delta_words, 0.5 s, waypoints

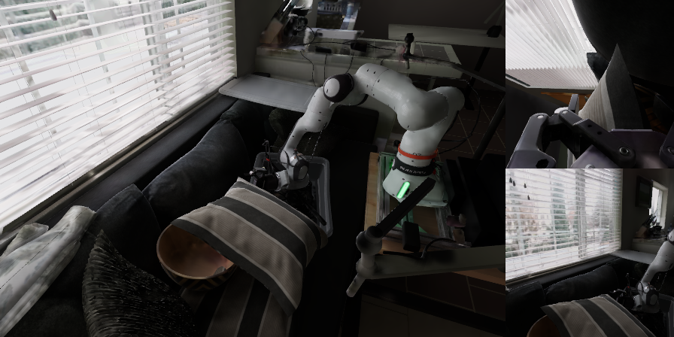R -46 835 1018, -88 -24 -42, -18 97 -18, 88. Camera 1080, 0 59 81, 100 0 0

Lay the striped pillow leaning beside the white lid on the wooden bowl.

R right 0 close 54
